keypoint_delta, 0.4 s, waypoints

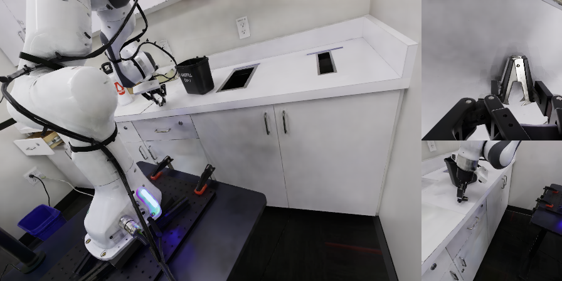R -401 335 1103, -1 94 33, -100 0 -2, 46. Camera 356, -16 51 84, 96 29 0

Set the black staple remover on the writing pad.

R499500502454500502545500503
